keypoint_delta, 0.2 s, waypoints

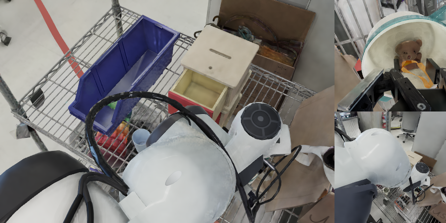R 183 863 407, 7 96 26, -71 -14 69, 45. Camera 907, 0 85 53, 100 0 0

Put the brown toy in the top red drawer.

R495503495511496503511505491
